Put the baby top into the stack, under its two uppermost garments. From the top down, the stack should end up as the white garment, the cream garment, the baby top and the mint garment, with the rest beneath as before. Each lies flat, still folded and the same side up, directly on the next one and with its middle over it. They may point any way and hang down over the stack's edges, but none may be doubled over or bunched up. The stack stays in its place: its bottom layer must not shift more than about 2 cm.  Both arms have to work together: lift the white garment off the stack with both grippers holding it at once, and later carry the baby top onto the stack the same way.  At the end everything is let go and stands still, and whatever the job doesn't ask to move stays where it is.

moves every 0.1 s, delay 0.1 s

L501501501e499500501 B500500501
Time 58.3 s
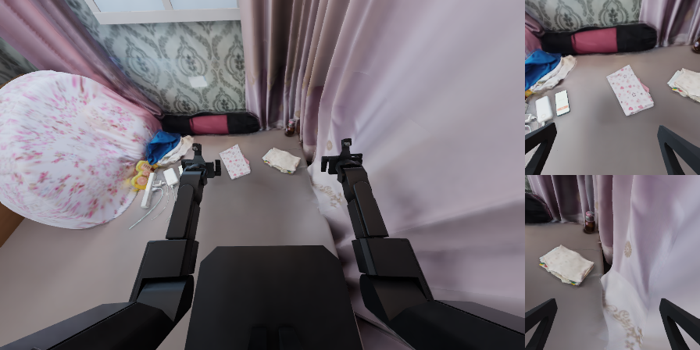C558 R579628354512549586599483496099e583609236 L437633352488553584599512507099e435610234

L506502504499500497500e497499505
L514506507498500493500e495497511
L520510511496500491500e492495518
L520514512493499490500e488493524
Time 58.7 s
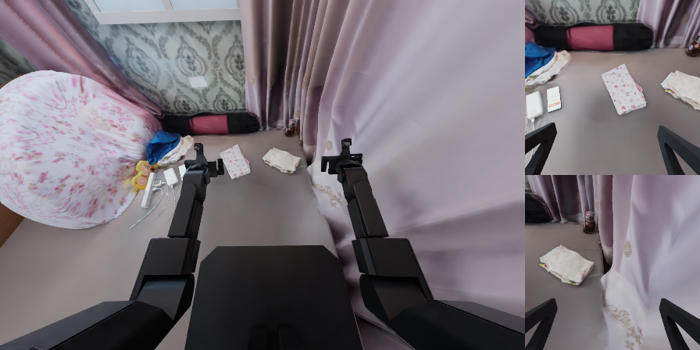C558 R579628354512549586599483496099e583609236 L441634353491556583600503508099e435609237

L520519511491498489500e485491527
L521526507488497489500e485489529
L519532501484497490500e485487531
L514537496481496491500e485485531
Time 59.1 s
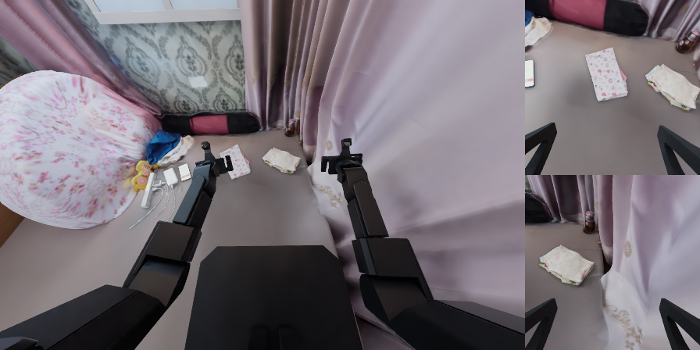C558 R579628354512549586599483496099e583609236 L450642356499568573598485516099e430606247

L507539490480494493500e484483532
L500540484478493496500e485482531
L492539477476492499500e486482529
L486536474476490500500e487481527
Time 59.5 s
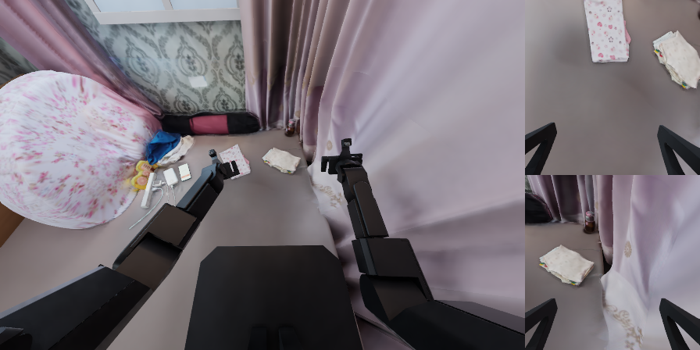C558 R579628354512549586599483496099e583609236 L455658350503587549592479532099e425600259

L480530473478490502500e487481525
L476525472480491503500e489483521
L474519474483491504500e490485517
L475514478485492504500e492487514
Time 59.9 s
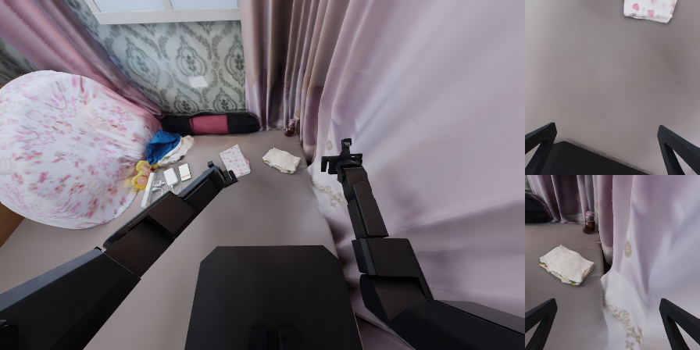C558 R579628354512549586599483496099e583609236 L450670337499598519585491551099e421593268

L480508485489494504500e494489512
L485504492494496503500e496493508
L491501498e497496503
L494501500
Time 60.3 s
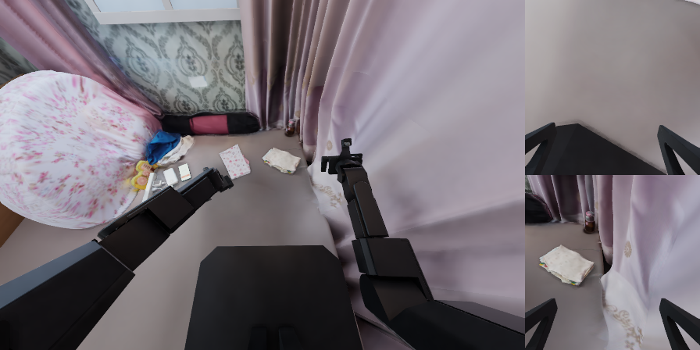C558 R579628354512549586599483496099e583609236 L445673331495600505581501558099e419590271

L496500501
L496500501
L496499502
L496499502
L496500501
L497501500
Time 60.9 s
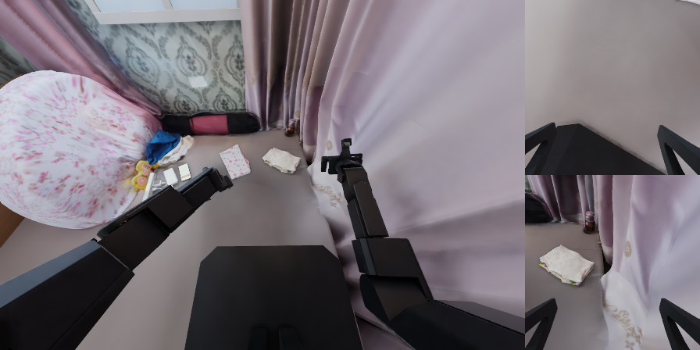C558 R579628354512549586599483496099e583609236 L444673331494600505581502558099e419590272

hold
hold
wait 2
R497503500499501501500e500500502
R488511500495502503500e498500506
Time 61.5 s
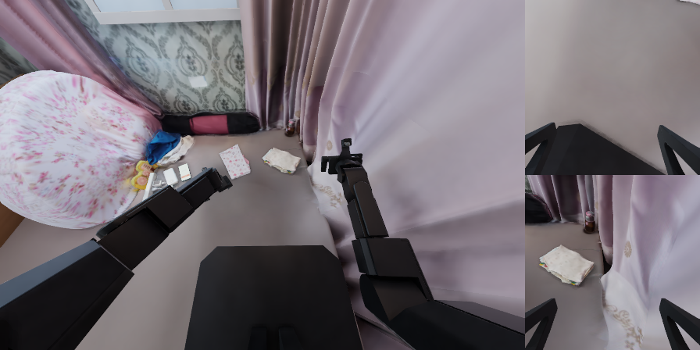C558 R579628354512549586599483495099e583609236 L443673331494600505581502559099e419590272

R473522499489502506500e497500513
R459529498484503509500e495499521
R448534494479503510500e492498526
R440538486476502510500e489498528
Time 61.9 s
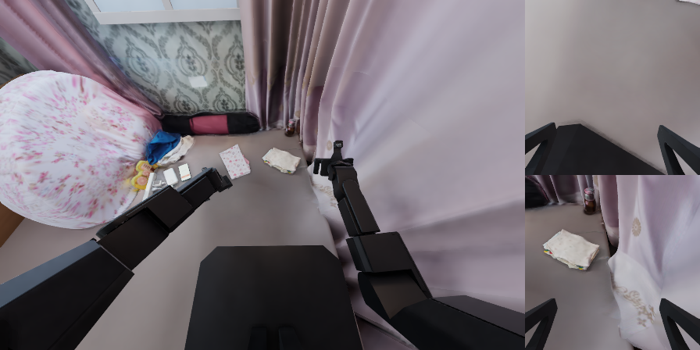C558 R571637352513566574599491490099e583609241 L443673331494600505581502559099e419590272

R438538479475503510500e488497528
R442536472474503508500e489496527
R448530470476502506500e489496526
R456523472479501504500e490496523
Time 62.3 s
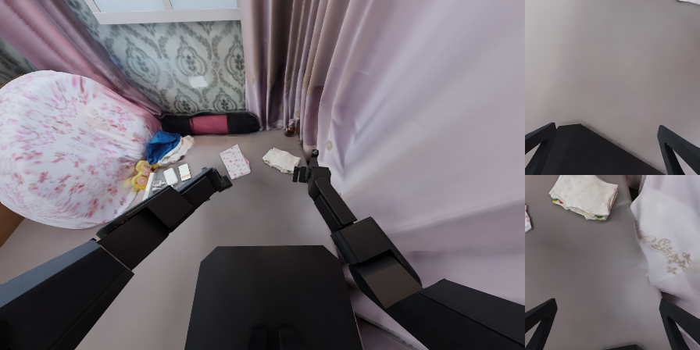C558 R550652341507589544599500484099e579607250 L443673331494600505581502559099e419590272

R467516477484501502500e491496518
R479509487491500502500e494498512
R489503496496499501500e496499506
R496501500
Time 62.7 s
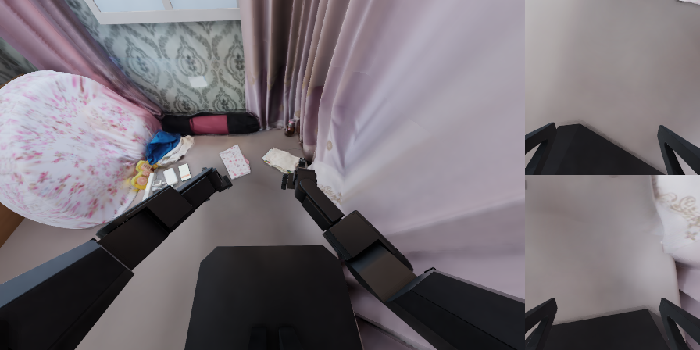C558 R539658332505597526598500483099e577606256 L443673331494600505581502559099e419590272

R496500503
R496499503
R496499503
R496499503
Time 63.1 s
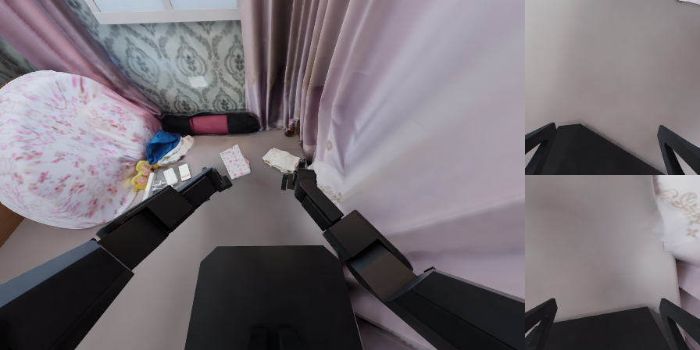C558 R539658331505597524598500483099e577606256 L443673331494600505581502559099e419590272

R497499502
hold
hold
hold
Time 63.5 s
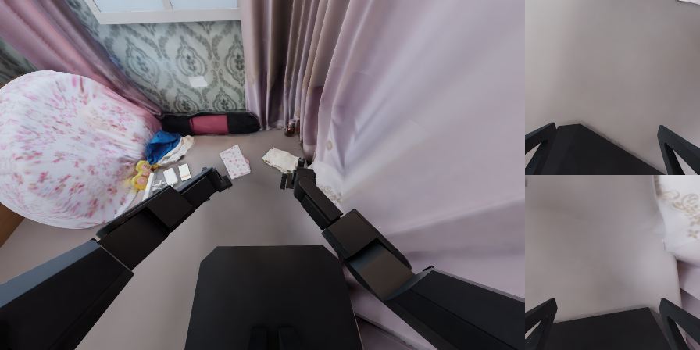C558 R538658332504597525598500483099e576606257 L443673331494600505581502559099e419590272

B505501499
B510502497
B515502496
B518503495
B520504495
B520505494
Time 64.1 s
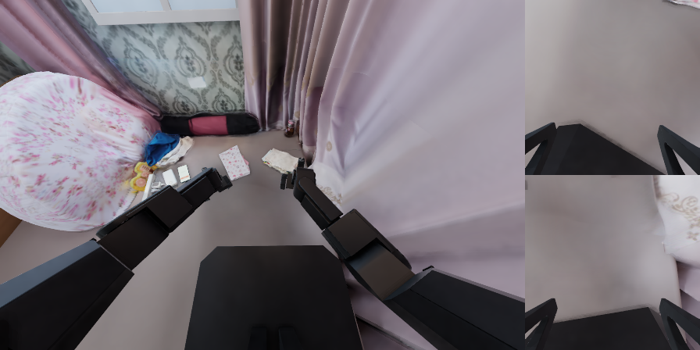C559 R535656329504597525599500483099e573604254 L440671328494600505581502559099e416587268

B520505494
B520505495
B520505495
B520505494
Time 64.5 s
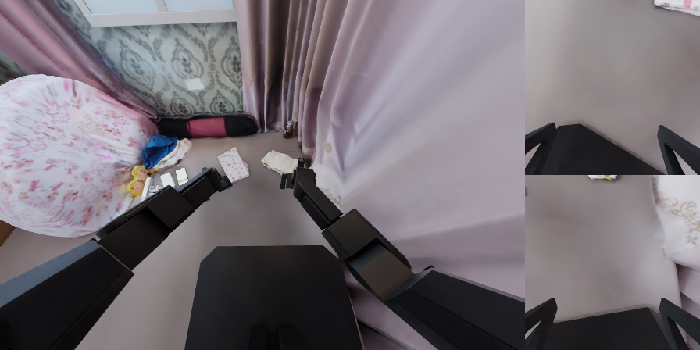C558 R536654328505597525598500482099e574602252 L441669327494600505581502558099e417586268

B520505494
B520505494
B520505494
B520504495
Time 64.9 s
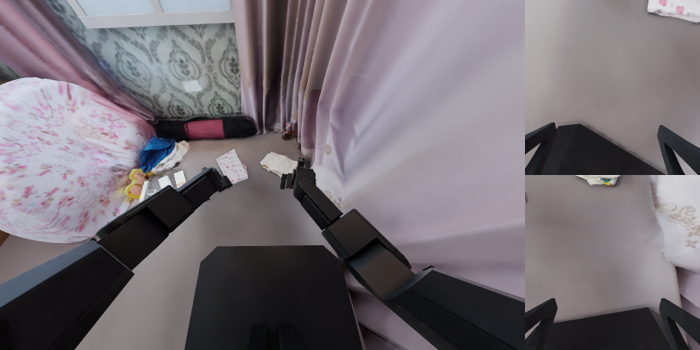C558 R537654329505597525598500482099e574602253 L442669329494600505582502558099e417586270

B520504495
B520504495
B520505494
B520505494
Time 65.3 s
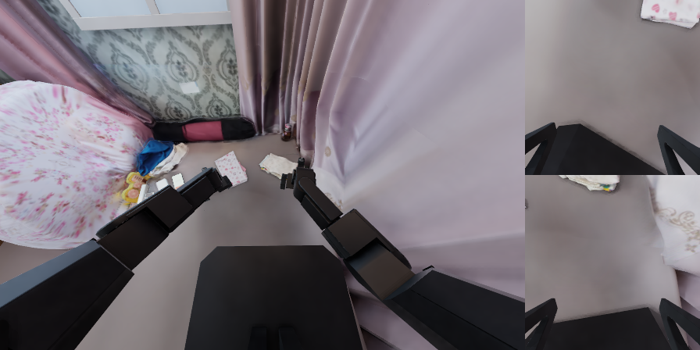C557 R534653332505597525598500482099e572601257 L439668332494600505581502558099e415584272

B519505494
B519505494
B519505495
B520505495
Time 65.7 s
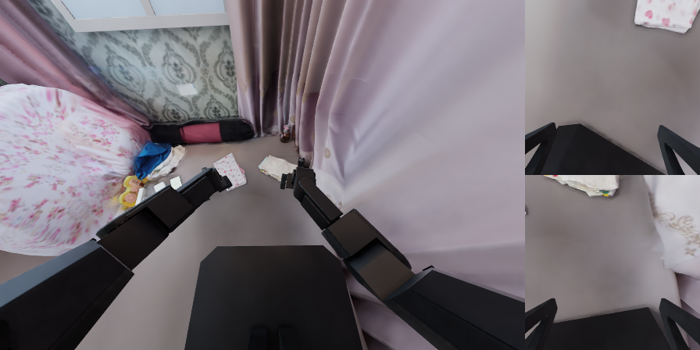C557 R539656330505597525598500481099e576604254 L444671330494600505582502558099e419588271

B520505494
B520505494
B520505494
B520505494
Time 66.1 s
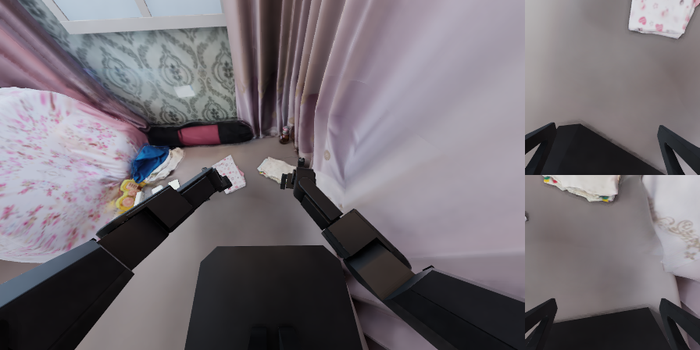C558 R538656331505597525598500482099e575604256 L443671331494600505581502558099e418588271

B520505495
B520505495
B520505494
B520504494
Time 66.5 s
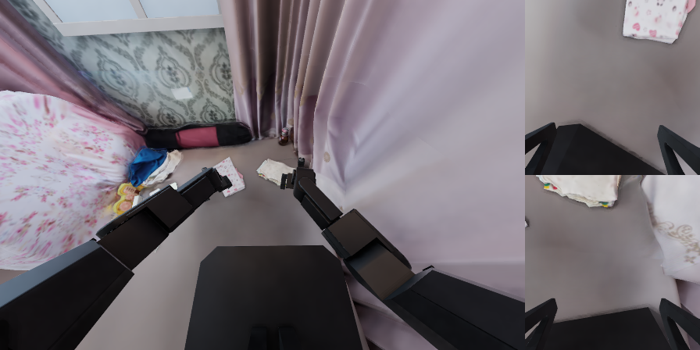C558 R535654330505597525598500483099e573602255 L440669330494600505581502559099e416586270

B520504494
B520504494
B520505495
B520505495
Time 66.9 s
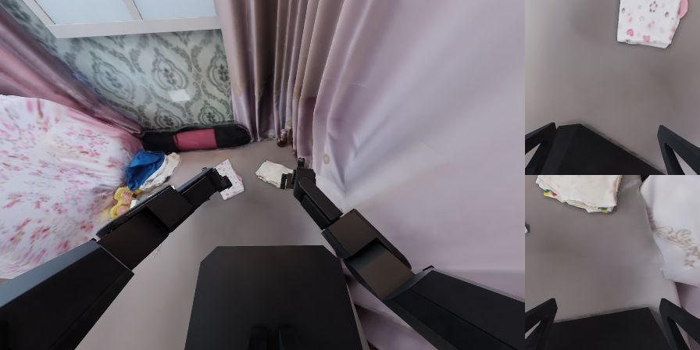C558 R538658327505597525598500482099e576606252 L443673327494600505581502558099e419590267

B520505495
B519505495
B519505494
B519505494
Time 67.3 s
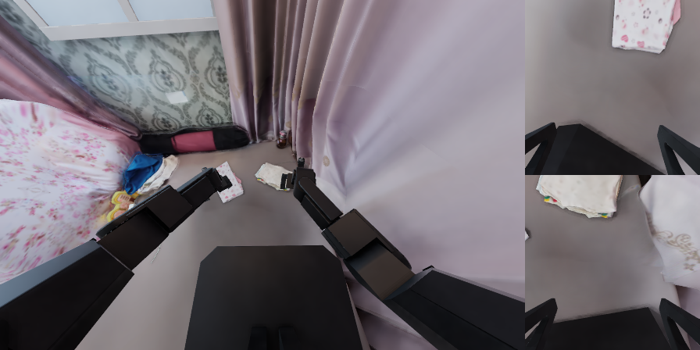C557 R534656328505597525598500482099e571604252 L439671328494600505581502558099e414588268

B520505494
B520505494
B520505495
B520505495
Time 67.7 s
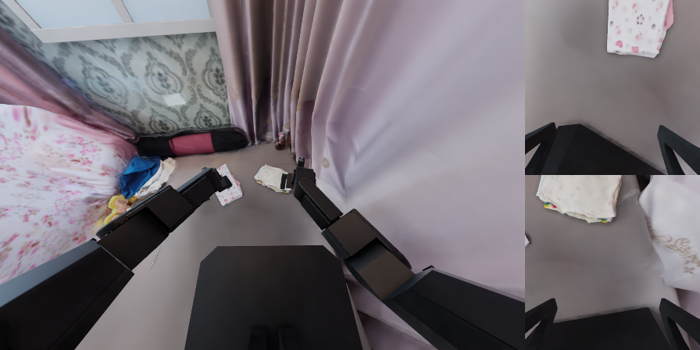C558 R537657333504597525599500483099e575605258 L442672331494600505581502559099e418589272

B520505494
B520505494
B520505494
B520505494
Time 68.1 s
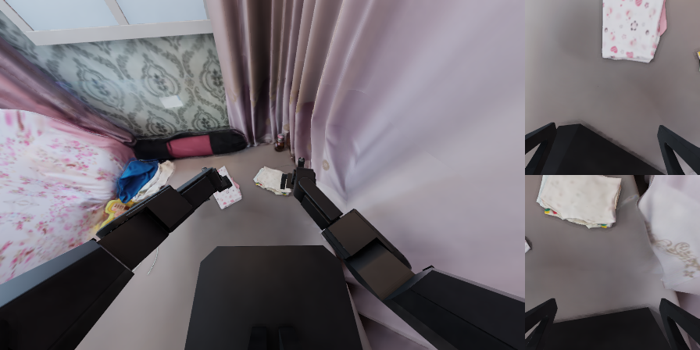C557 R538656332505597525598500481099e575604256 L443671332494600505582502557099e418587273

B519505495
B519505495
B519505495
B520505494
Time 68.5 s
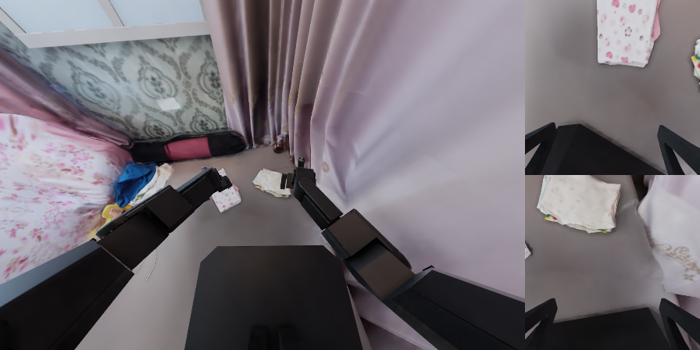C558 R533656327505597525598500482099e570604251 L438671326494600505581502558099e413587267

B520504494
B520504494
B520505494
B520505495
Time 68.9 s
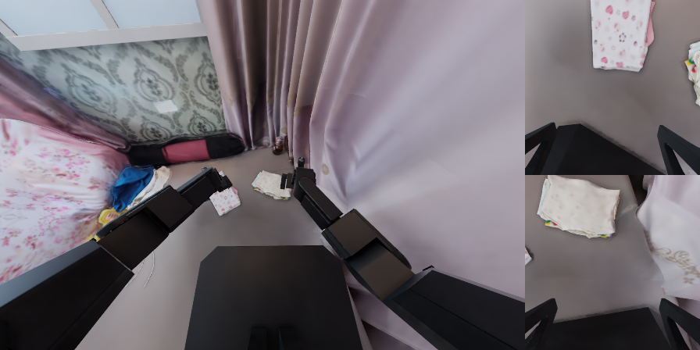C558 R536655331505597525598500482099e573603255 L441670331494600505581502558099e416586271

B520505495
B520505495
B520505494
B520505494
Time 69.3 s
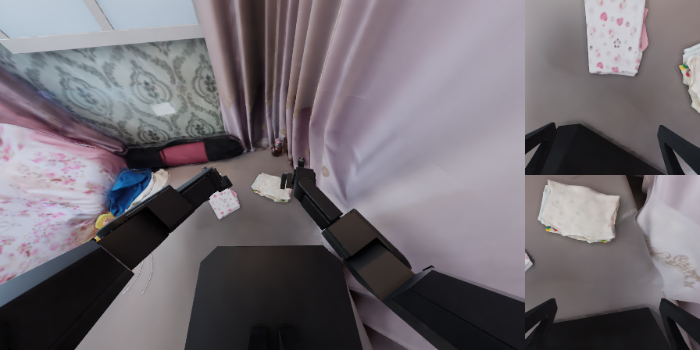C558 R536655330505597525598500482099e574603255 L441670330494600505581502558099e417587270

B519505494
B519505494
B519505495
B520505495
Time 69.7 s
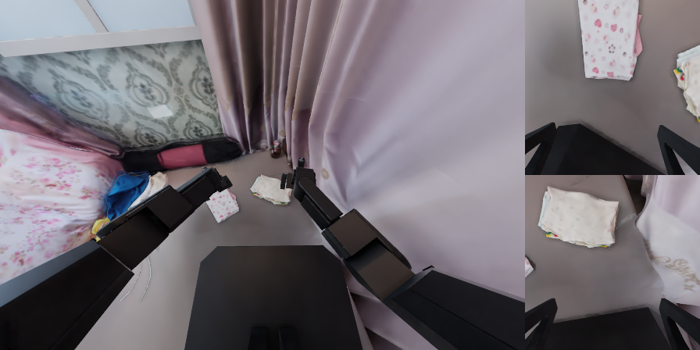C558 R537651328504597525599500483099e575599253 L442666327494600505581502559099e418583267

B520505495
B520505494
B520505494
B520505494
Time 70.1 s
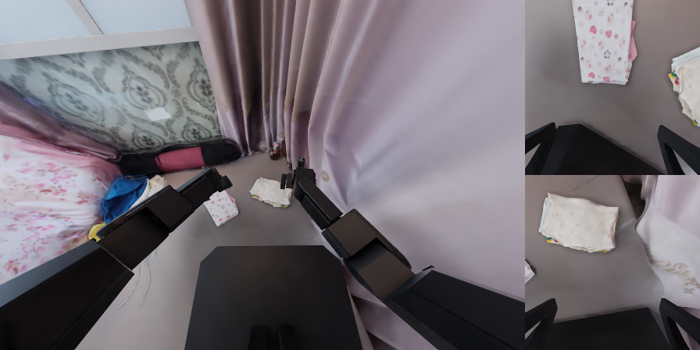C559 R538657327505597525598500482099e575605251 L443672327494600505582502558099e418589268

B520504494
B520504494
B519504495
B519504495
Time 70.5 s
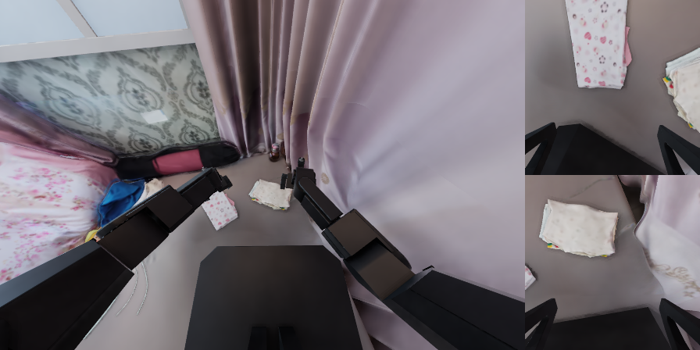C558 R538653330505597525598500483099e576601254 L443668329494600505581502558099e419585270

B519504494
B515504496
B510503498
B506502499
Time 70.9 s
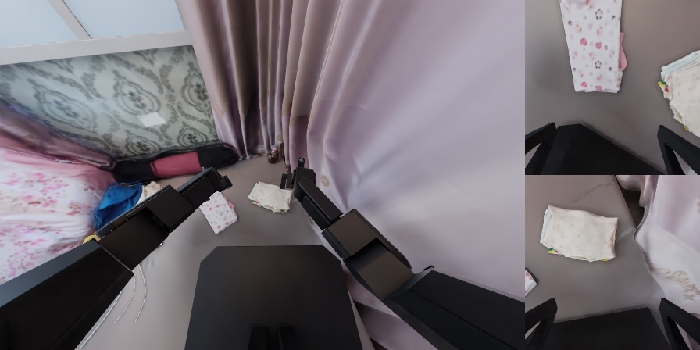C558 R539656330504597525599500484099e577604255 L444671328494600505580502560099e420588268

hold
hold
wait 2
R500507500e499508499 L500507500e499508499
R500515500e499515499 L500514500e499515499
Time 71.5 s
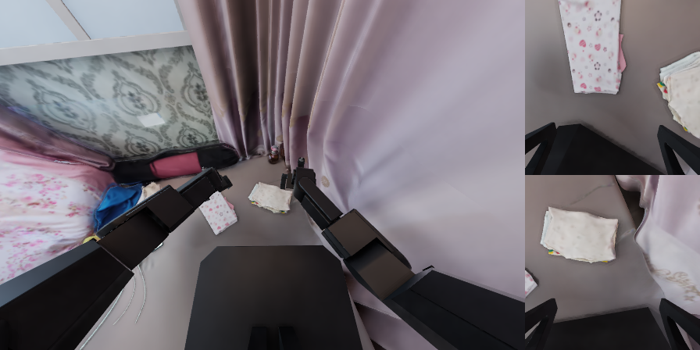C558 R533657333505597525598500483099e570605257 L438672332494600505581502559099e414589273

R499522500e499521499 L500521500e499521499
R499527500e499527500 L500527500e499527499
R499532499e499531499 L500531500e499531499
R499535499e500535499 L500534500e499535499
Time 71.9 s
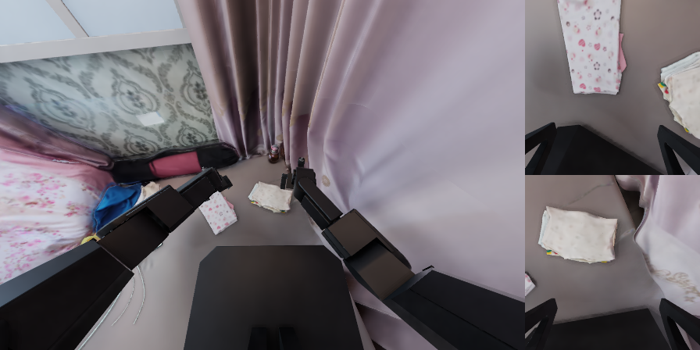C558 R535660331505597525598499482099e571608255 L439675331494600505582502557099e414592272

R499539499e500539500 L499538499e499539499
R499540498e501542500 L499539499e497542499
R499541497e502546500 L503541497e496545499
R499541497e504550500 L503542495e493547499
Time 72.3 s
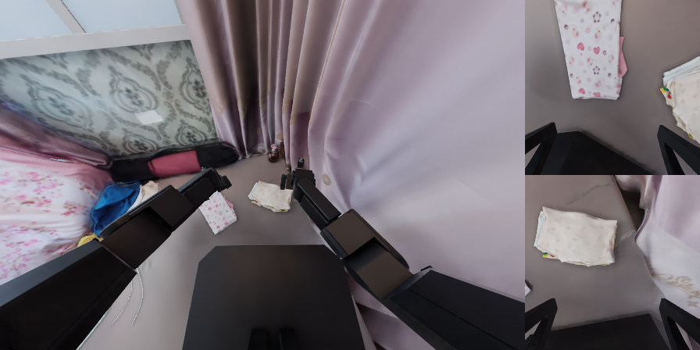C558 R537659331506596526598499482099e573605254 L440674331494600506582502558099e418589270

R499542496e505553500 L501542495e490550499
R498542495e506557500 L500541495e487552500
R499542495e508561501 L501542495e484554500
R498543494e509564501 L501542495e482557500
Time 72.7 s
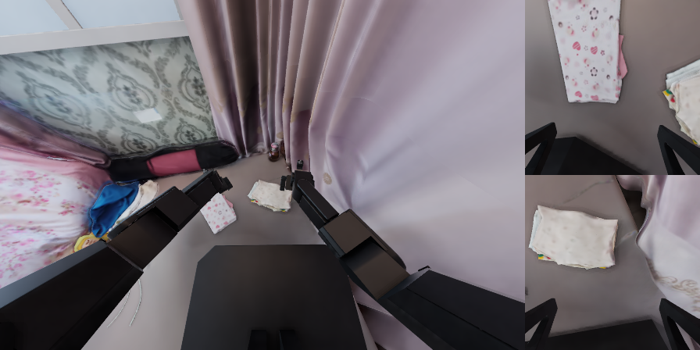C558 R534660331506596526598499482099e568602253 L437675330494600506582502558099e418588269

R499536494e511561501 L501535494e479552500
R499529494e512558501 L502528495e476548500
R498531496e512562501 L502530497e475551501
R499529497e512559501 L505528498e476548501
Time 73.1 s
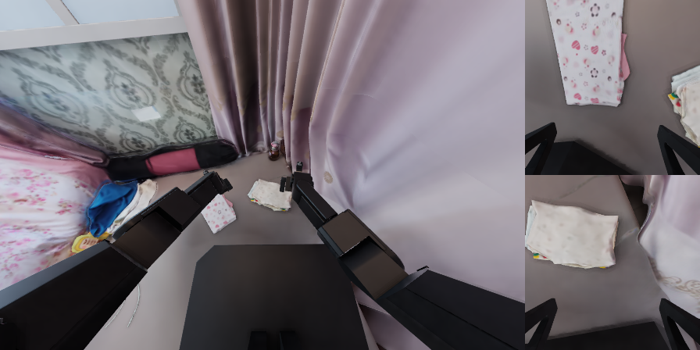C558 R540665331506597525599499484099e574605254 L443680329493600505580503560099e426592268

R499532496e512563501 L503531497e475552501
R499529497e512560501 L503528498e475549501
R499533496e512564501 L502532497e475553501
R499530496e512561501 L502529498e475550501
